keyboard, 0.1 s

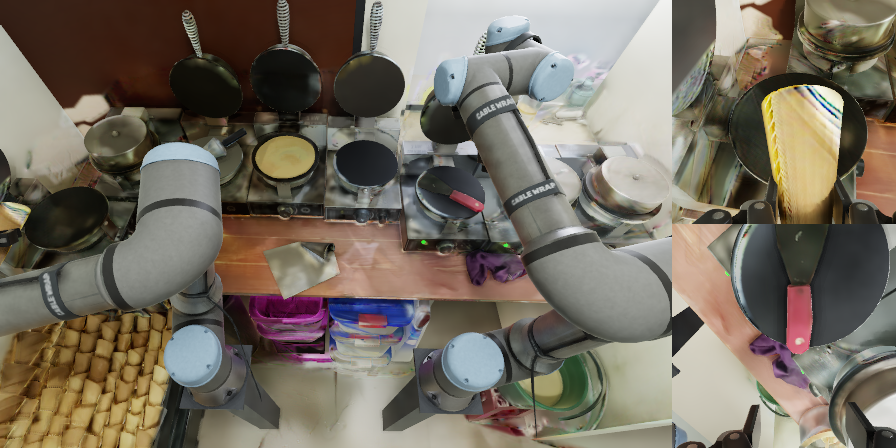R 396 641 631, 22 96 -16, 58 0 81, 62. L -731 686 435, -7 71 70, 99 -1 11, 37. Camera 1018, 1 82 57, 100 -2 0

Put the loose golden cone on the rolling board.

R> d3 r12 s3 x1 L> d11 r18 w2 e2 x1
